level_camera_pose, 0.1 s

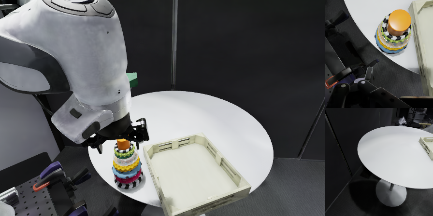R -112 310 333, -6 94 33, 99 1 16, 88. Camera 536, 0 49 87, 100 0 0
R472577333494594533599501516088

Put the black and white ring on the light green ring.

done
